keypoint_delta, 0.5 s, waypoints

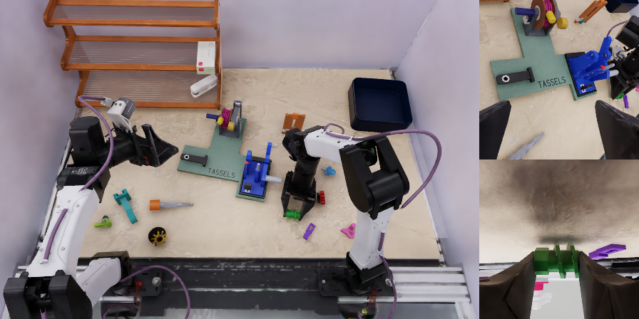R 166 948 346, -10 92 -37, 96 0 -26, 40. L -188 748 451, 64 36 67, 75 -50 -45, 89. Camera 966, 1 88 48, 100 -1 0

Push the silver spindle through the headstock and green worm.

R503485503491500499511498494 L500500500503498498496502502
